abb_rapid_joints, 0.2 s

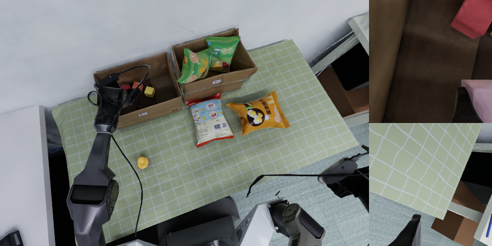R joints -59 38 -35 15 49 -106, 139 -455 254, 49 -50 -71, 45 -56 70, 100. L joints -16 144 -133 9 63 -36, 566 159 95, 37 4 -93, 26 -96 6, 33. Camera 236 3 763, 25 -7 -97, -26 -97 0
T_ROB_R: MoveAbsJ [-58.9,38.0,-34.7,14.9,48.8,-106.2], vmax, fine, tool0;
T_ROB_R: g_MoveTo 99.6;
T_ROB_L: MoveAbsJ [-16.1,143.7,-132.8,9.5,62.5,-35.5], vmax, fine, tool0;
T_ROB_L: g_MoveTo 33.2;

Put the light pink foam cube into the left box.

T_ROB_R: g_MoveTo 100.2;
T_ROB_L: MoveAbsJ [-15.8,147.7,-134.7,9.6,59.3,-35.7], vmax, fine, tool0;
T_ROB_L: g_MoveTo 27.3;
